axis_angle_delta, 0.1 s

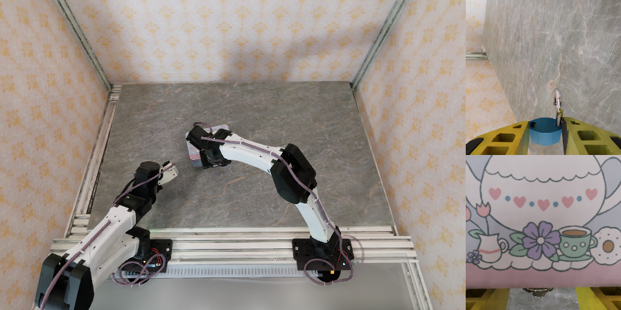R 315 64 57, 32 6 -94, 25 -97 2, 46. L 260 294 89, 78 20 -59, -49 -38 -78, 23. Camera -169 3 955, 49 -1 -87, -1 -100 0

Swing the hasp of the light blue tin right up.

right position: 0.0 0.1 0.3; rotation: 0.85 -0.51 0.17 0.9; gripper: 4.6
left position: 0.0 0.0 0.0; gripper: 1.2
